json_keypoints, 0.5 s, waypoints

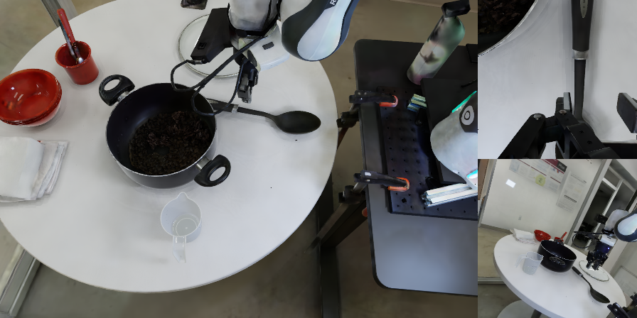R 441 -142 106, -1 -1 -100, -22 -98 1, 51. Camera 431 378 775, 3 -45 -89, -100 -7 0
{"arm": {"points": [442.5, -140.7, 225.7, 448.7, -107.4, 105.2, 433.0, -176.8, 106.2]}}

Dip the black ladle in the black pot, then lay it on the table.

{"arm": {"points": [447.2, -139.5, 164.5, 455.0, -104.9, 44.5, 439.7, -174.5, 44.6]}}
